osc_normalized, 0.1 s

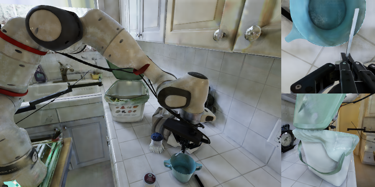R 654 -122 52, 0 1 -100, -51 86 1, 5. Camera 333 -498 520, 28 88 -40, 95 -30 0

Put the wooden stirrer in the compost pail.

[0.003, 0.001, -0.001, 0.002, 0.002, 0.005, 1.00]
